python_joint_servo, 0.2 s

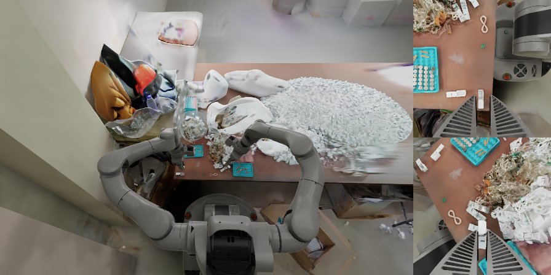R joints 32 -25 -127 -77 103 -48 21, 515 -37 62, -4 35 -94, 76 -60 -26, 15. L joints -34 60 117 -115 -26 50 -61, 464 241 114, -2 -6 -100, -100 -3 2, 24. Camera -131 50 1296, 57 3 -82, 2 -100 -3
right.servo_j([0.556, -0.438, -2.221, -1.351, 1.802, -0.835, 0.366])
right.gripper.move(0.015)
left.servo_j([-0.595, 1.051, 2.036, -2.001, -0.456, 0.876, -1.066])
left.gripper.move(0.024)

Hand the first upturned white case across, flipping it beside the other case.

right.servo_j([0.592, -0.646, -2.237, -1.542, 1.686, -0.652, 0.415])
right.gripper.move(0.014)
left.servo_j([-0.603, 1.188, 1.993, -1.980, -0.515, 0.694, -1.093])
